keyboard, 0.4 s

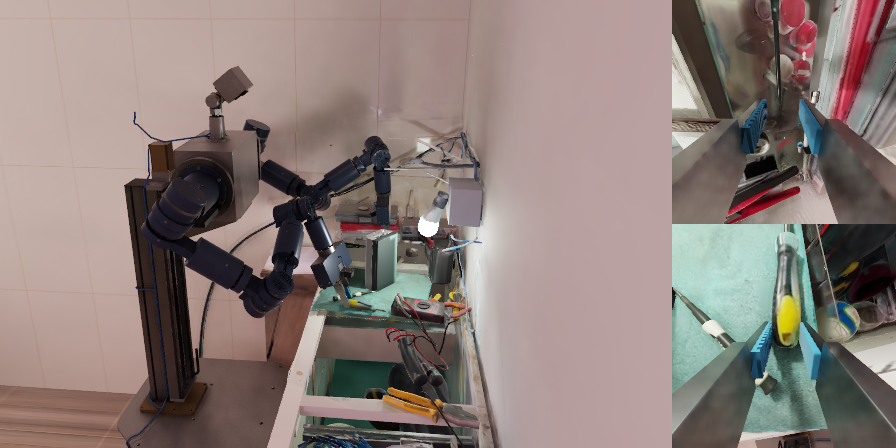R 35 821 1593, 38 92 -9, -36 6 -93, 24. L 180 769 2032, 10 96 27, 11 -28 95, 31. Camera 845, 0 34 94, 100 0 0

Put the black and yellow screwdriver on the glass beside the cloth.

R> a3 r18 s1 x24
